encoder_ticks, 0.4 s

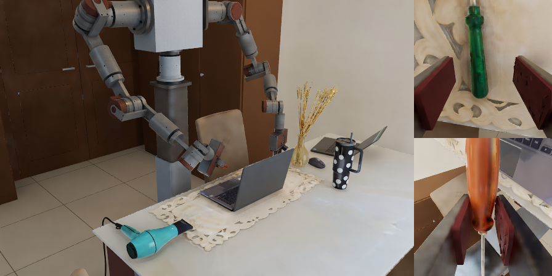R joints 128 -94 -103 -24 56 89 -16, 348 -29 192, -40 71 -57, 1 -62 -78, 18. L joints -92 -58 143 -83 -23 59 -58, 344 455 66, 1 -1 -100, 23 -97 1, 46. Torso joints 364. Base. Camera 1427 -1155 882, -67 66 -34, 70 71 0
3505,983,879,1770,2687,3062,1863,18,1004,1383,3672,1106,1785,2721,1391,46,364,0,0,2048

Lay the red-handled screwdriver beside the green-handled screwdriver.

3508,983,879,1776,2694,3063,1863,10,1004,1378,3669,1105,1768,2713,1395,46,364,0,0,2048
